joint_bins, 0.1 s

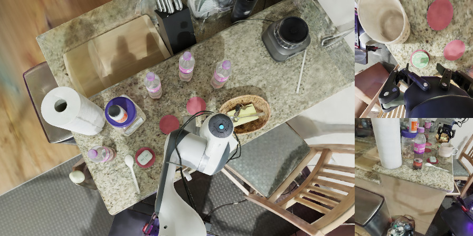R joints 21 13 -24 -109 7 121 68, 608 -8 66, 0 0 -100, 96 27 0, 86. Camera 487 80 1079, 16 5 -99, 28 -96 0

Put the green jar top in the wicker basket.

128 129 129 126 129 132 127 255
